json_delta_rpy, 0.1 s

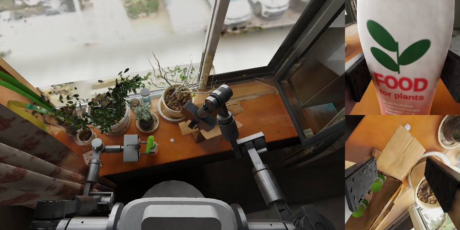R 486 -84 306, 13 16 -98, 54 82 20, 52. L 413 136 85, 8 -99 -11, -100 -8 -1, 57. Camera 71 20 1309, 42 0 -91, 1 -100 1

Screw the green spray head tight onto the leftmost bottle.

{"right": {"grip": 0.54}, "left": {"position": {"x": -0.4, "y": -1.3, "z": 5.5}, "rotation": {"roll": 1.9, "pitch": -1.6, "yaw": 0.0}, "grip": 0.19}}
